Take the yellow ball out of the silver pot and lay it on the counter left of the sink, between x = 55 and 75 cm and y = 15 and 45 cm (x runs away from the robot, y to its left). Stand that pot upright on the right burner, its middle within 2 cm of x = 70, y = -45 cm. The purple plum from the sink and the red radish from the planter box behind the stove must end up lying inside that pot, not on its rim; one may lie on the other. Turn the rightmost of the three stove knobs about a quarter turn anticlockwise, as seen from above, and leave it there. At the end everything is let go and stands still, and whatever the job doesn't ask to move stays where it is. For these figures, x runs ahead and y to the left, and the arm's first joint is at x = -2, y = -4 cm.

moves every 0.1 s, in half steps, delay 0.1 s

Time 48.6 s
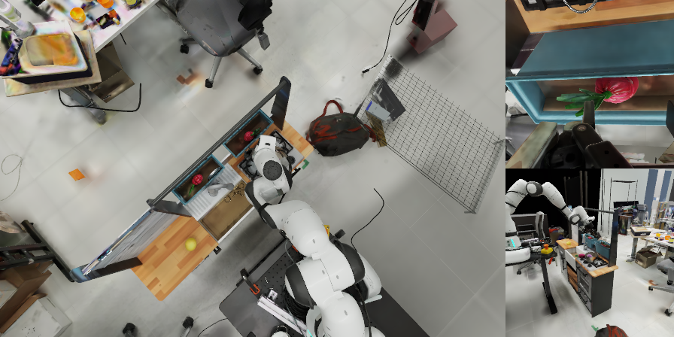C580 R504818337484585549416515447058e549707215

R487508511506498500500
R489506510
R494502509
R496498507
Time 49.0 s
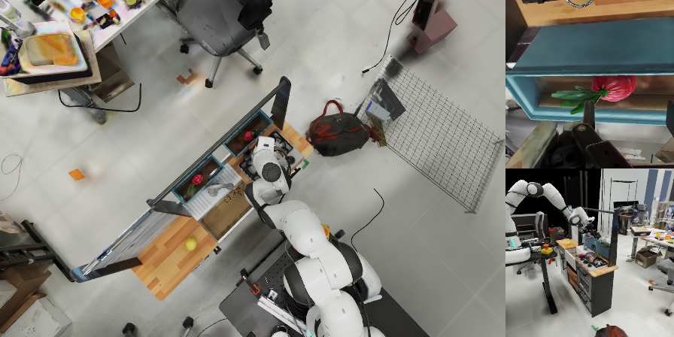C580 R502820338483584552418517446058e548709215

R500496506
R501498502
hold
hold
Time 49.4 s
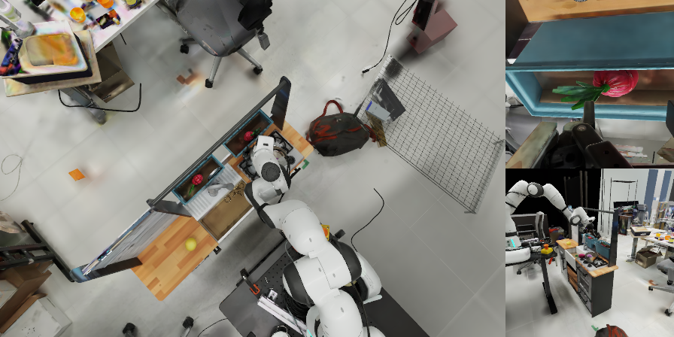C580 R502819339483584552417517447058e548709215

hold
hold
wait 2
R493518521
R483536543
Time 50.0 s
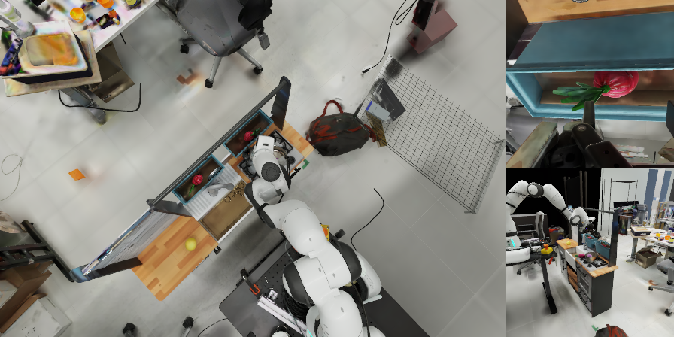C580 R502819339483584552417517447058e548710216

R477548558
R475562564
R476566560
R480564555
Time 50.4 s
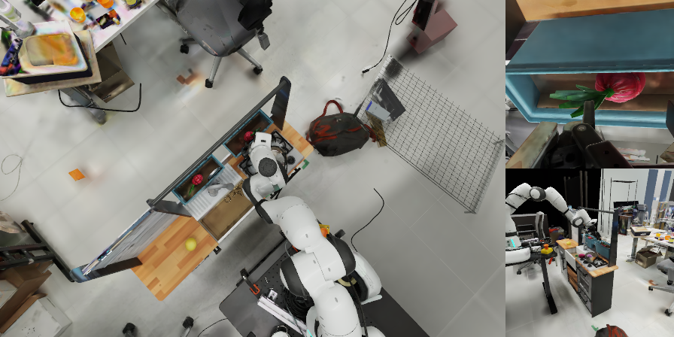C580 R500825344484584552417517447058e546718218

R482554547
R485542542
R489530534
R492524529
